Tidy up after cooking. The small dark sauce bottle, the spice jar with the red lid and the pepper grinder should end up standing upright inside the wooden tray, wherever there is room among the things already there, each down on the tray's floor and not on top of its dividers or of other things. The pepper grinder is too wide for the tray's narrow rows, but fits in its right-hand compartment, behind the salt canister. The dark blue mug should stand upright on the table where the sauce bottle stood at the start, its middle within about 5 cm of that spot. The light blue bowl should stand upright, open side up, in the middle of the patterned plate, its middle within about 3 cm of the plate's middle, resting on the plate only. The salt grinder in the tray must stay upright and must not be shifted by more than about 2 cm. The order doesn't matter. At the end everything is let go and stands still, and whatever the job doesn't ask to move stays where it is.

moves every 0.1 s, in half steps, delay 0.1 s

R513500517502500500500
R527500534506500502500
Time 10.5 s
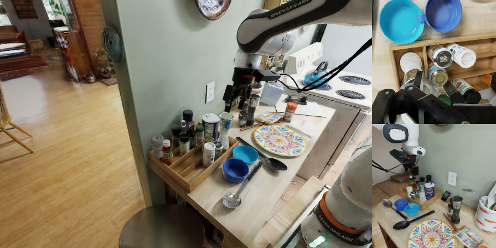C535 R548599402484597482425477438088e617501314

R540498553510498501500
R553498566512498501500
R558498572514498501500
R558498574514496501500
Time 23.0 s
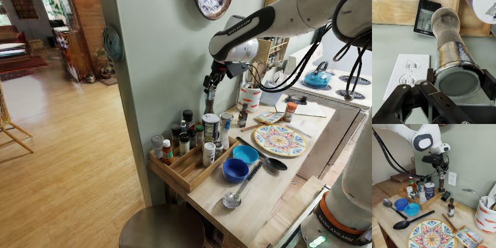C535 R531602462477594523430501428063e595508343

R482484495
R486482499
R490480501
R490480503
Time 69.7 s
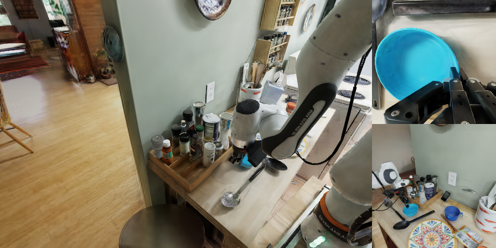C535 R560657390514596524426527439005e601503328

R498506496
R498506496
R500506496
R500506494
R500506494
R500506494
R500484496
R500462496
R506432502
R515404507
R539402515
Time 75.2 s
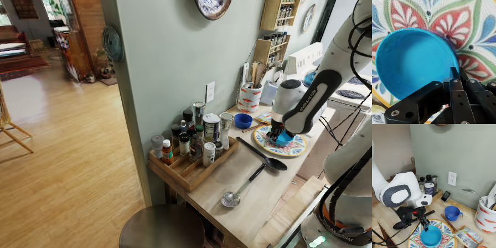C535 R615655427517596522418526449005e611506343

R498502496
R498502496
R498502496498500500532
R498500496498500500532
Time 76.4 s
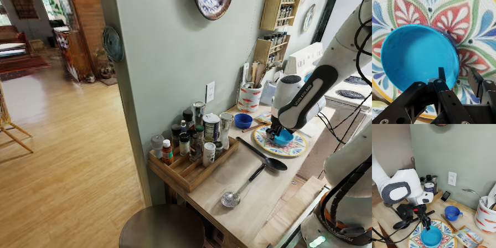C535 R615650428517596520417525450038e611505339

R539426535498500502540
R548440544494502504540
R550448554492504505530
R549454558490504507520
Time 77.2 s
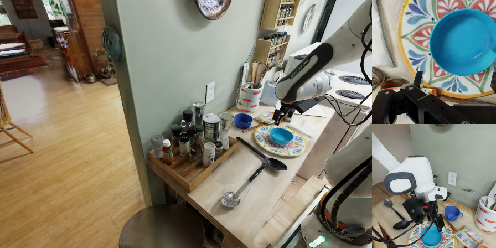C535 R627636441513598516414519453088e613504337

R550474570492502505500
R550472572492502505500
R554472570492500507500
R556470570492500507500
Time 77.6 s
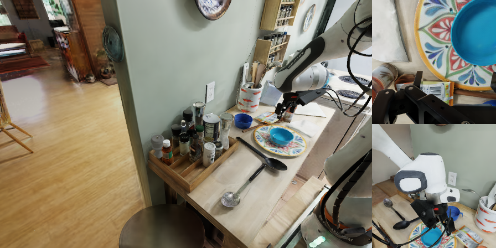C535 R633634450511599513412516455088e612506344

R556470572492502507500
R556470572492502507500
R554470572492502507500
R554470572492502507500
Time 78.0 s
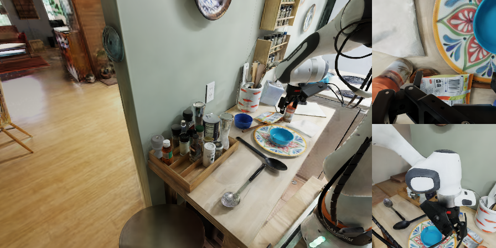C535 R640632459509599509411512456088e612509351

R556468572493502509500
R556468574493502509500
R556468574493502509500
R556468574495502508500
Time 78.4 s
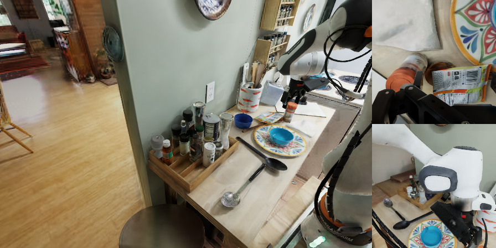C535 R646629467507600506410509458088e613514359

R554468576495500508500
R552468572495500508500
R541472557497500508500
R536472551497500508500
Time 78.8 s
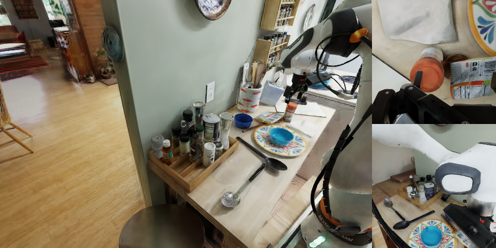C535 R653627476505600503409506460088e615519367

R532472546497500508500
R529470544497500508500
R527470540499498508500
R520474531499498508500
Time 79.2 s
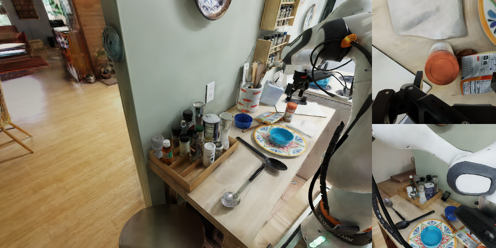C535 R657626481504600501408504461088e617524372

R518474527501498508500
R516474523501498508500
R516472523501498508500
R518470523501498508500
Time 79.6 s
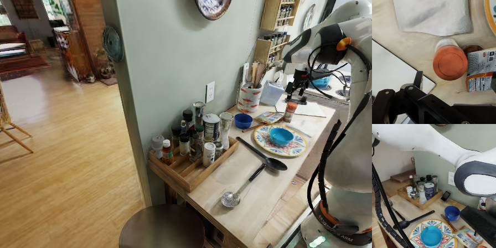C535 R659626484504600500408503461088e618527375

R518470523501498508500
R516472519501498508500
R513474515501498508500
R509476511501498508500
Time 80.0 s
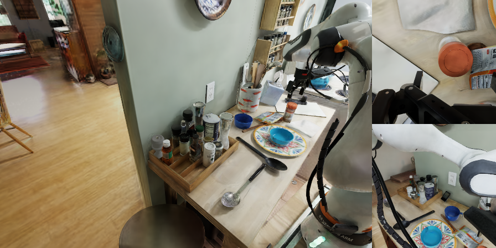C535 R661625486503600499408503461088e619529377

R507476508500498506500
R506474506500498506500
R506474506502498506500
R506476504502498506500
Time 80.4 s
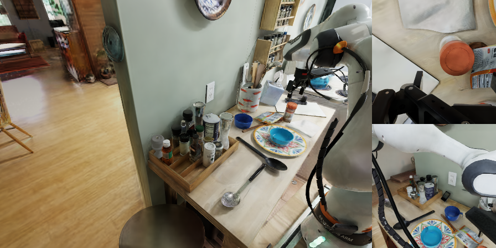C535 R661625487502600499408502461088e619530378

R504484502
R500492498
R496496498
R494500498
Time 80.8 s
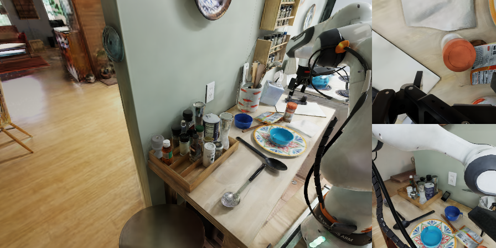C535 R662623488500600500408500461088e621530378

R496500496
hold
R500498496
R500498496
R500498496
R500498496
R500498496
R500498496
R495510482
R488520471
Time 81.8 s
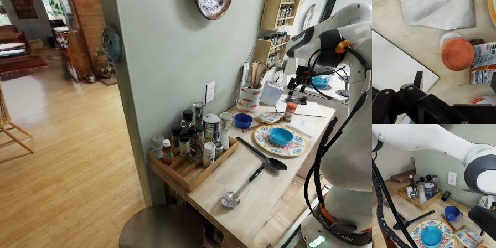C535 R662623488500600500408500460088e621530378

R488536469
R490546477
R495552486
R500552494
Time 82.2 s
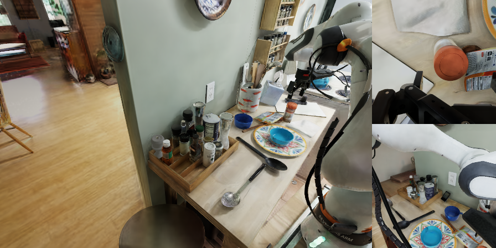C535 R660627484499600498408498460088e620529377

R502550500
R502546506
R501536510
R501534514
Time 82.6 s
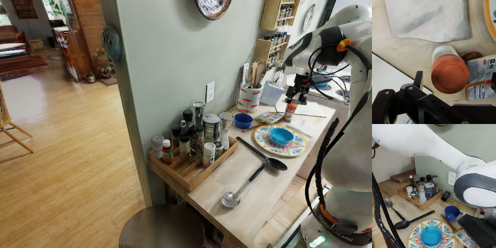C535 R660633482499600498408498461088e619529377

R501534516
R501534516
R503532518
R503532518
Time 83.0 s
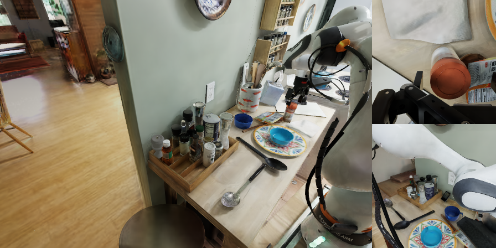C535 R659636481499600498408499461088e619529377

R503532518
R503532518
R503528518
R503522516
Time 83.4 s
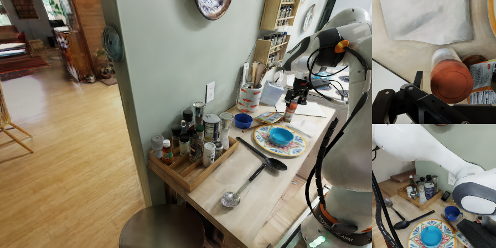C535 R660638481499600498408499461088e619530378

R501516516504498500460
R501514516506498500460
R501514518506498500460
R503514516504498498460
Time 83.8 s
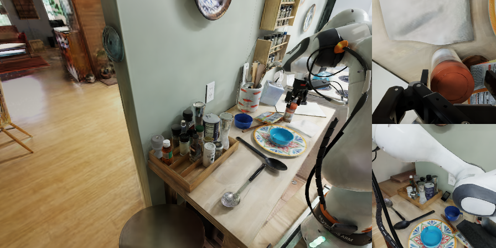C535 R659639482499600498408499461070e619530378

R503514516504498498460
R501514514504500500460
R501514512504500500460
R503514510502500500460
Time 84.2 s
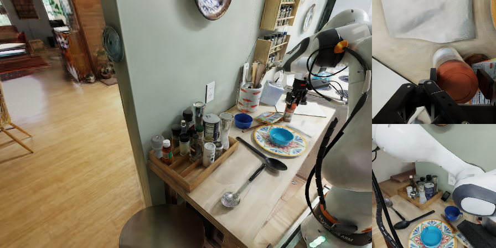C535 R660639483500600499408499461056e619530378

R502514506
R502514504
R502514504
R502514504
R502514504
R502514504
R502514504
R502514504
R502514504
R502514504
R502490504
R500468502
R498428498
R494388494
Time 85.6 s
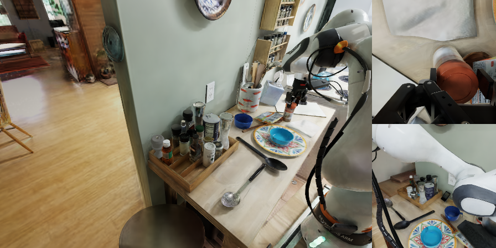C535 R660638483500600500408500461056e619530378

R478372478
R465370457
R453390437
R448416422494502496490
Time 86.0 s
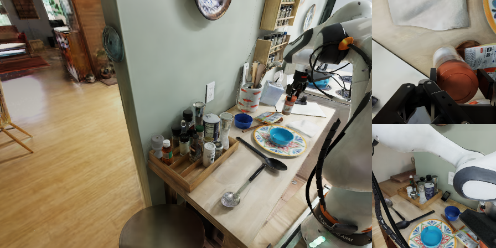C535 R656626485498600503409500459056e618526374

R445440412492498495490
R445452406492496495490
R447460406494496494490
R447462408496496496490
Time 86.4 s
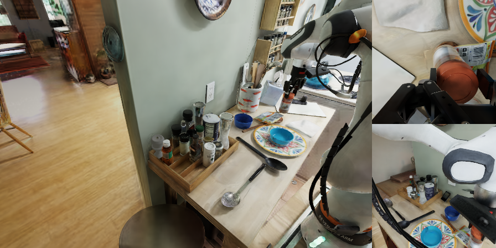C535 R647620478498600501410499457056e615519367

R449466412
R449468412500498494490
R447470414
R445472414500498494490
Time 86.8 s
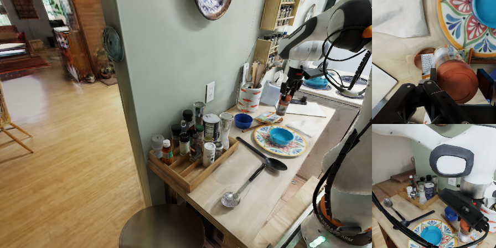C535 R639619469498600500411498454056e613513359

R439472412500498496490
R437472409500496496490
R435474407
R450474420
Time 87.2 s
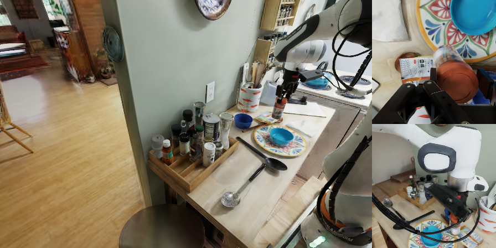C535 R629619460498600499412498452056e612509351

R450474420502498496490
R448474420502496496490
R441474414502496494490
R454474425502498494490
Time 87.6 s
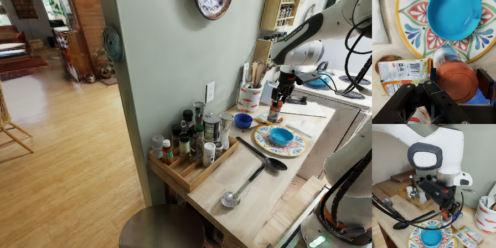C535 R619619452498600499414497450056e611506342

R452474423502498494490
R450476422504498496490
R443476418504496496490
R454478429504498496490
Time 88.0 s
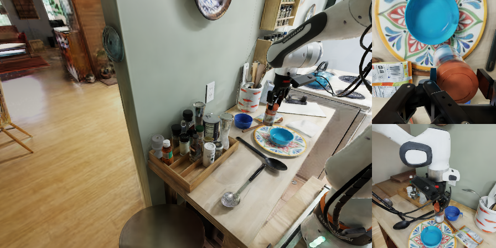C535 R610618443498600499415497447056e611503335

R454476427502498494490
R452476425502498494490
R446478420504496494490
R457478431504498494490
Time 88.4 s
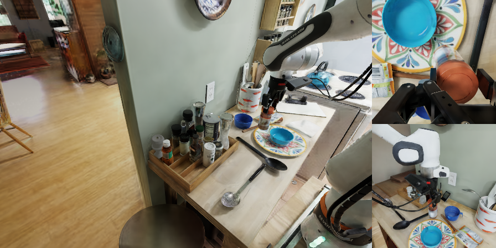C535 R601618435498600498416497445056e612502328

R456478429504498494490
R454478427504498494490
R448480424504496496490
R459480435504496496490
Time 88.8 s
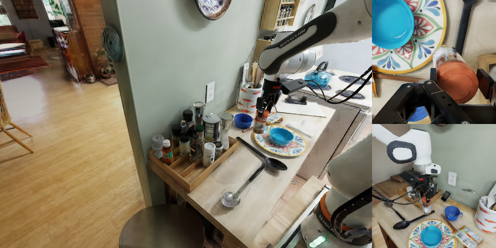C535 R591618427498600498418497443056e612501321

R463480437504498496490
R465480439504498496490
R459482435504498496490
R453482433504496496490
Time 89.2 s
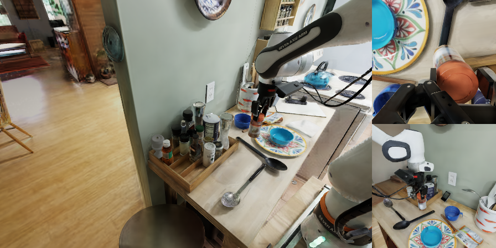C535 R584618419498600498420497440056e613501315

R451482432504496496490
R451482432504496496490
R451482432
R451482432504500498490
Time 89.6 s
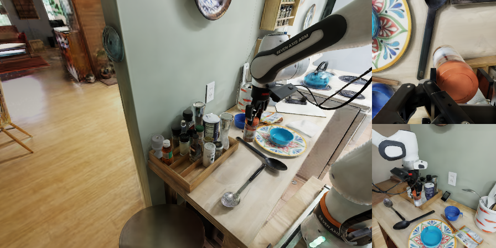C535 R575618411500600499422499437056e614501311

R451482432
R450484430502500500490
R451484432
R451484432
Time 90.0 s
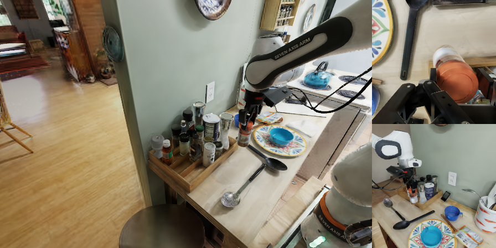C535 R566618403500600499424500435056e615502306

R451484432502500500490
R451484432
R451484432
R453486431502500500490
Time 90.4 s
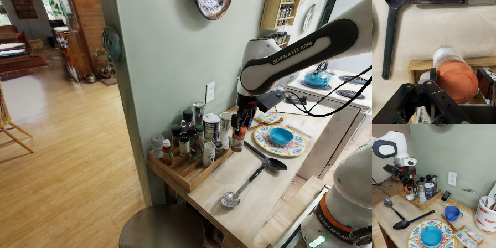C535 R557618395500600499425499434056e616502303

R453486433
R453486433502500500490
R453486435502500500490
R453486435502500498490
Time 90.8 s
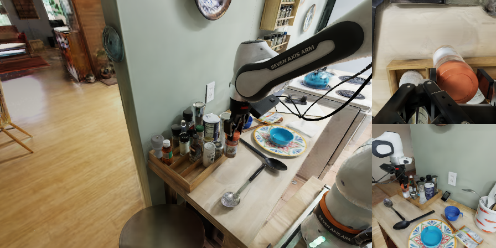C535 R548618386499600499427499432056e616503302

R451488438502498498490
R449488440
R446488444502498500490
R442486450502498500490
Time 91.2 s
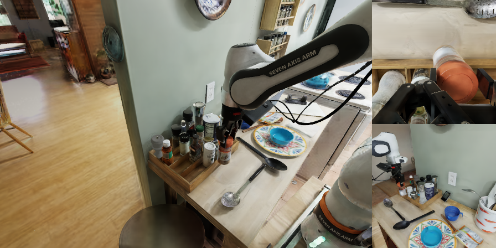C535 R539618377500600499429500430056e616503301

R434486457
R429488463
R422492476
R419496484
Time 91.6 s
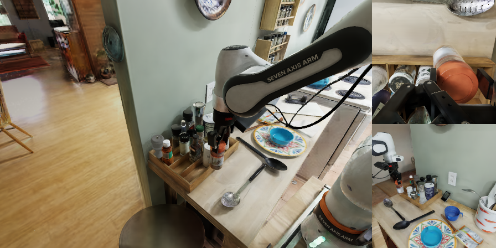C535 R530618371499600501430500428056e615503301

R418498500
R421498512
R439496517
R450500522
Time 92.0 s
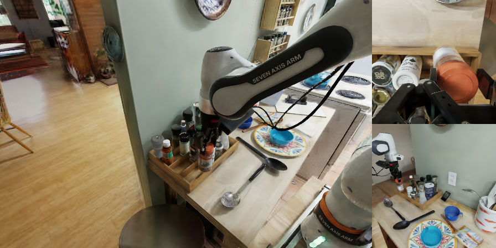C535 R519619369498600500430498428056e609502307

R460500523
R468500525504502494490
R472498522504502494490
R482496521504502494490
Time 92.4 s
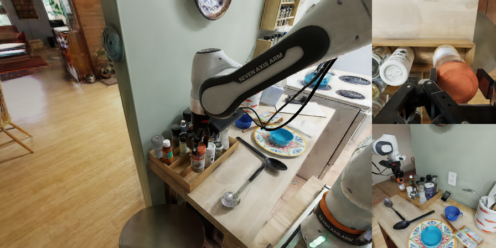C535 R513620370498600498430497429056e604502313

R489498519504502494490
R493500519506502496490
R497504518506502496490
R497506516506502496490
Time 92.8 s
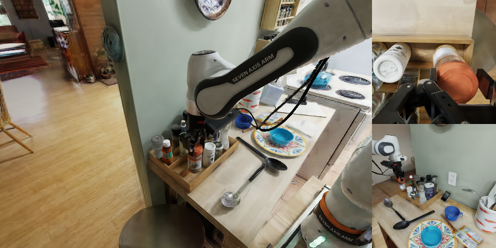C535 R510622371498600497430496428056e602502316

R499504516506502494490
R501498516506502494490
R503492516506502494490
R503488516506504496490
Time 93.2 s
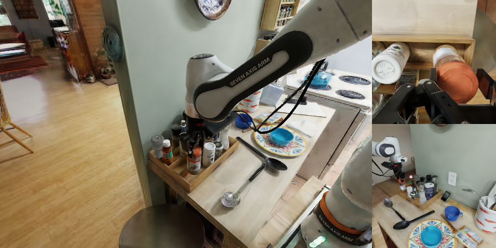C535 R509624371498600497430497428056e601502317

R503486516506504496490
R505486516506504496490
R505488512506502496490
R506492506
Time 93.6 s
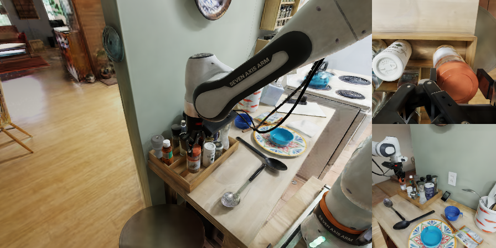C535 R509624373498600499430498429056e600502318

R506494500
R508496497
R506496498
R506498498
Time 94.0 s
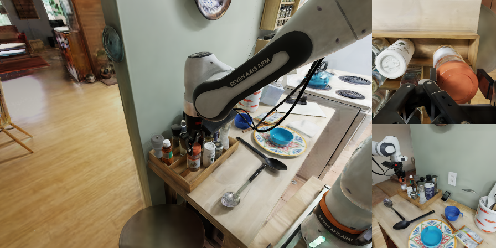C535 R509623373499600500429500429056e600502318

R504498498
R504498498
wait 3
R504504498
R506510494
R506510494
R506510496
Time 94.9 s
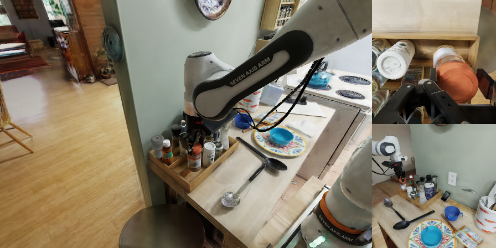C535 R510623373500600500429500429056e600502317

R504508496
R504508498
R504508498
R502506498
R500504500
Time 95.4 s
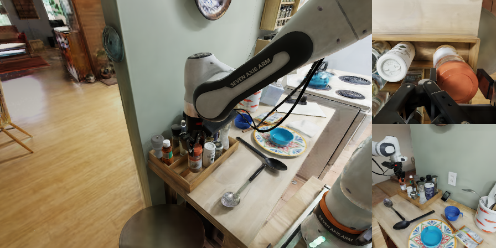C535 R511624373501600500429500429056e600502317

hold
hold
hold
hold
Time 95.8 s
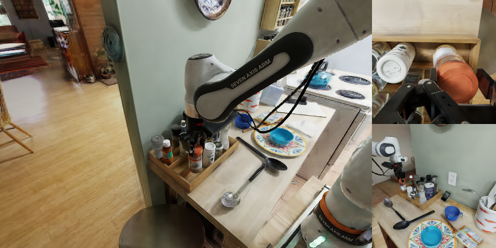C535 R511624373500600500429500429056e600502317

hold
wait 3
R500510498
R500518498
R500528498
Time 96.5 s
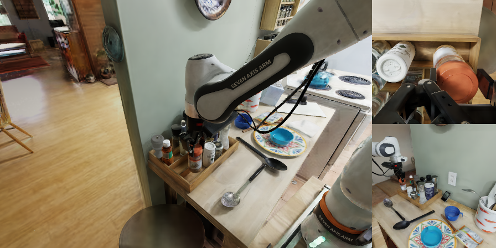C535 R511624373500600501429500429056e600502317

R500534498
R498540498
R494544498
R492544501
